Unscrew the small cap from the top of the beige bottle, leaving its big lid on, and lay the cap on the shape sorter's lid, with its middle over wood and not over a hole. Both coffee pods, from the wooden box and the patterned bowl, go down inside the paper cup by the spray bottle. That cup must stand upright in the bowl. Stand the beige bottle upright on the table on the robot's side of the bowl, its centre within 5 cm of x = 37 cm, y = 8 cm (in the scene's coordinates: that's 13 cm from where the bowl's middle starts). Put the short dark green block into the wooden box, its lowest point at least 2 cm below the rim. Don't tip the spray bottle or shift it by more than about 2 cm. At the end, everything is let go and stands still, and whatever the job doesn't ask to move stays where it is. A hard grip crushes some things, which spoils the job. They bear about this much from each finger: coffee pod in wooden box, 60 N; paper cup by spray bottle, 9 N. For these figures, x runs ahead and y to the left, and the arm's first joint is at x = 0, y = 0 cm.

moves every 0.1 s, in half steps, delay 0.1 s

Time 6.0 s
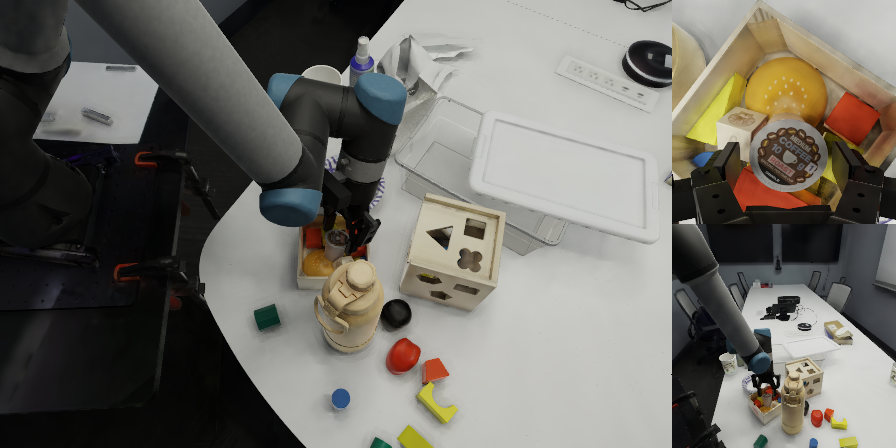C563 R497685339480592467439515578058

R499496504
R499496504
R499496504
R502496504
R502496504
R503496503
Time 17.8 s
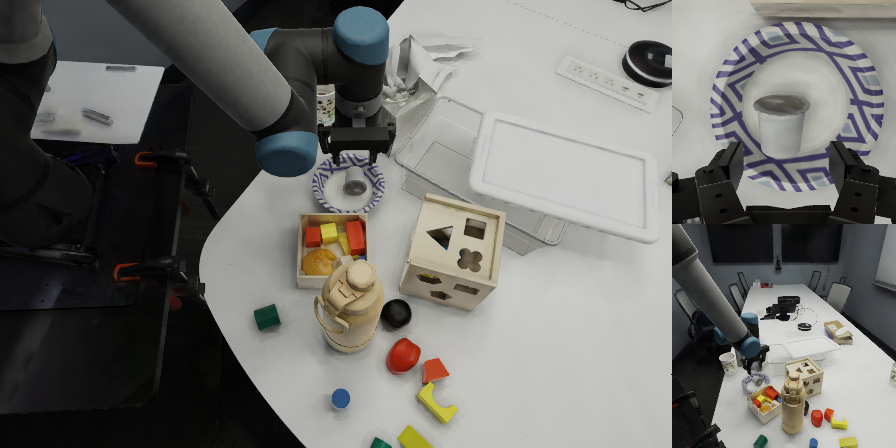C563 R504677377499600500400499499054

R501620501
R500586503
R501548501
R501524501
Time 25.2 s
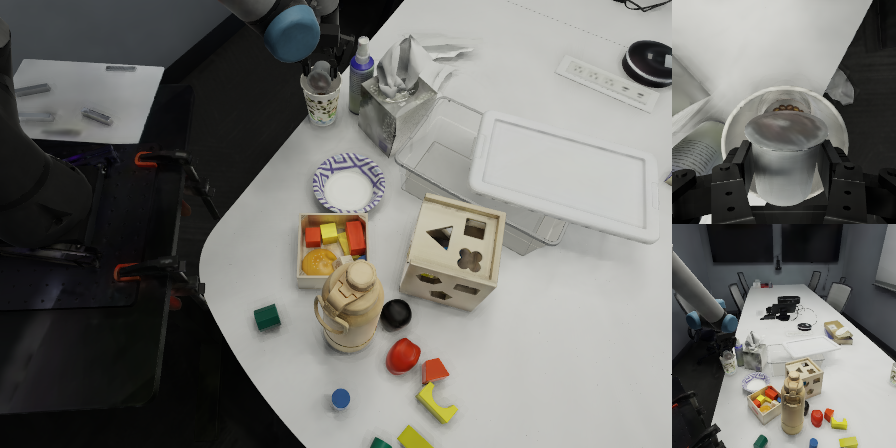C563 R487667425500600501401500510048

R501466484537500496524
R501462484539500496509
R502470489531500496500
R503476491521500495500
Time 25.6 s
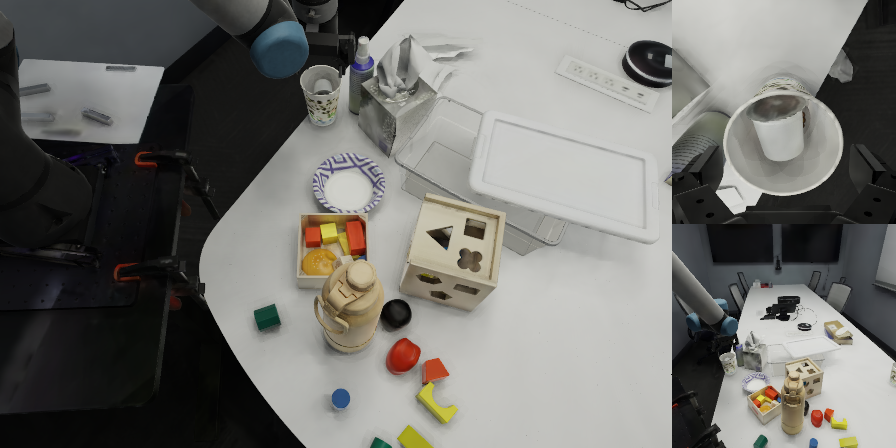C563 R487664423500599514401499510079

R503484497511500497500
R503490497506500497500
R503492500
R503494500
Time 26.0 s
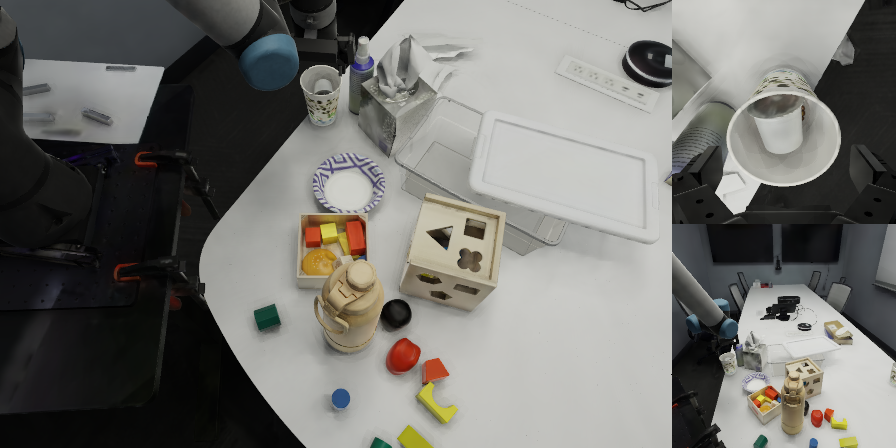C563 R487662422501598520401499510079

R503494500
R503496500
hold
hold
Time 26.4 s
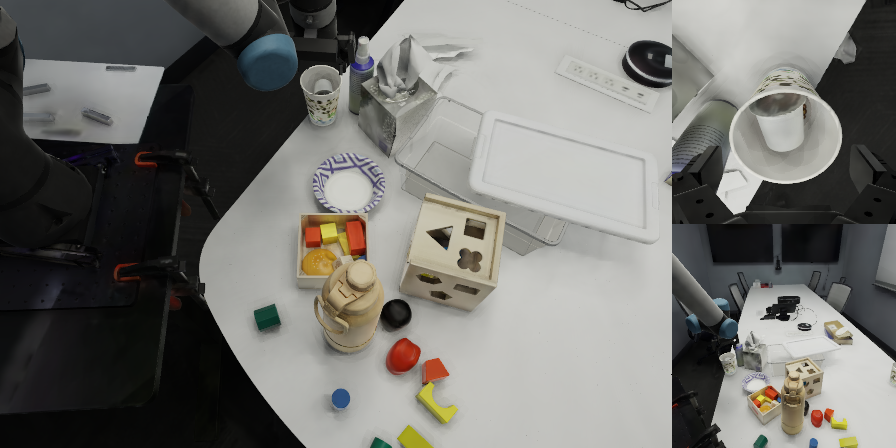C563 R487661422502598521401500510079

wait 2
R500506497504500501500
R498516487513500504500
R496530475528498505500
R494540462544498506500
R493542452558498502500
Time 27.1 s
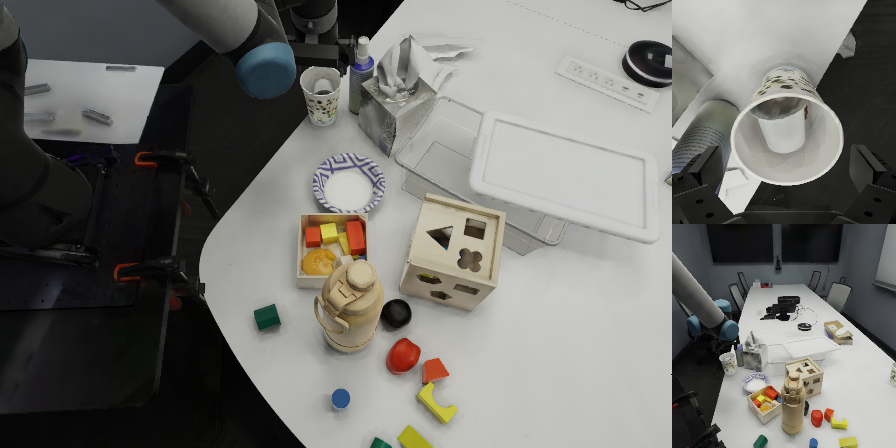C563 R488663421501597526400499510079

R491534448566500496500
R491520448568502492500
R491506451563504488500
R492498462549504488500
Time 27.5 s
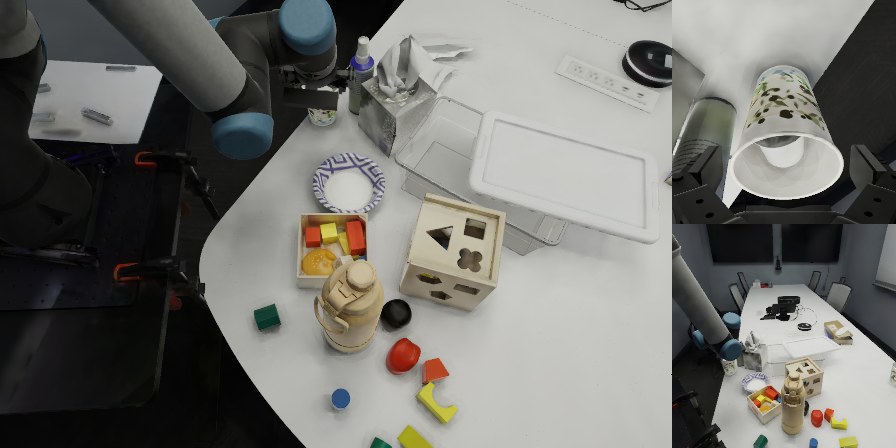C563 R487667415502587549400497509079

R493496475534504490500
R495498485520502494500
R497500492511500497500
R497504497
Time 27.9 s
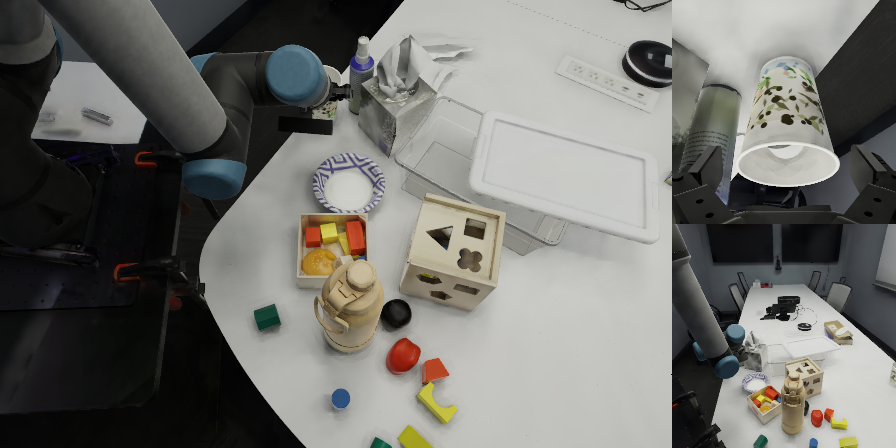C563 R487666411506578563401500510079

R496504499
R497504500
R497504500
hold
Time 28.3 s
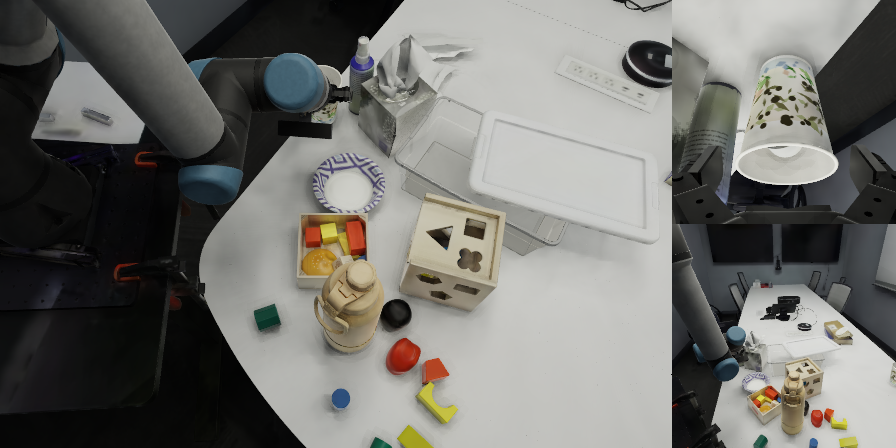C563 R486666411506576565400500510079

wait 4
R500508508
R502518515
R504526523
R505532527
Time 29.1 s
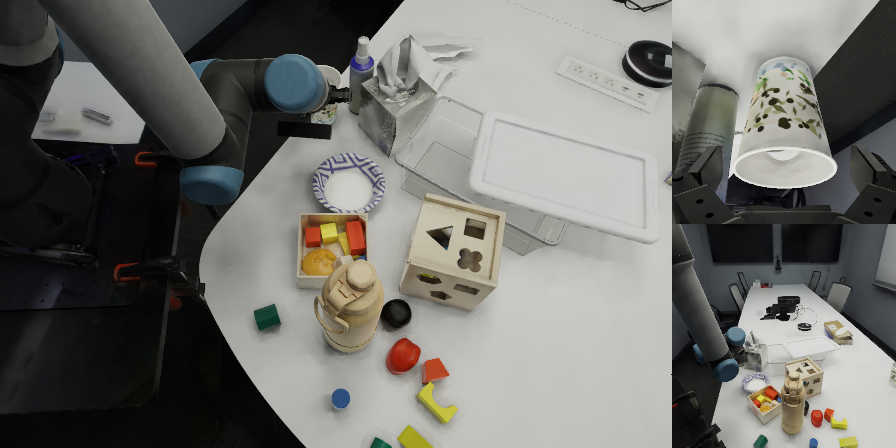C563 R486667412506576564400500510079

R505534530
R505536530
R504534528
R504526523
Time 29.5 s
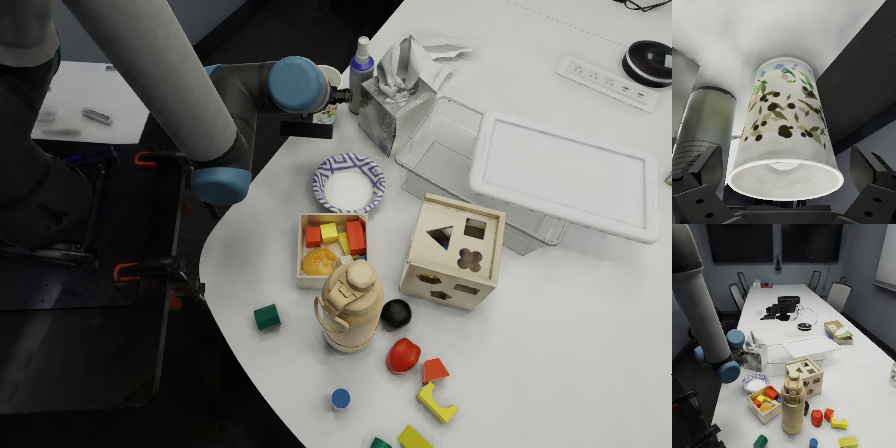C563 R487671415506576564400500510079

R502524521
R504522520
R504522520
R503522517
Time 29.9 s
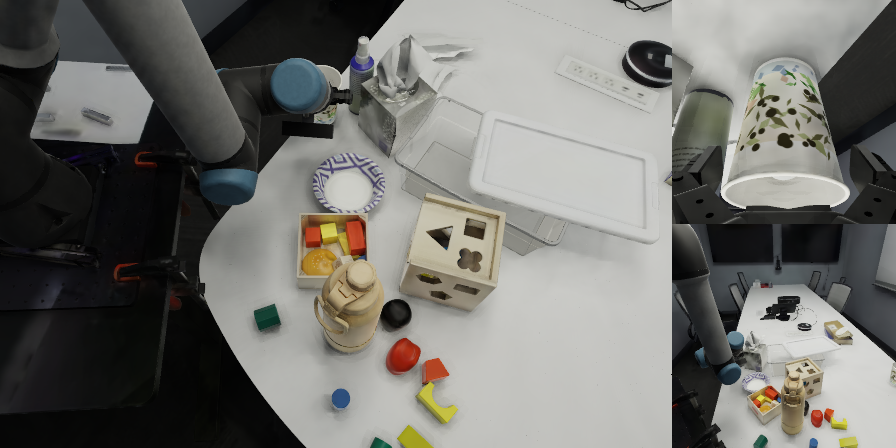C563 R487675418506576564400500510079

R503520517
R502518515
R503516514
R502514513
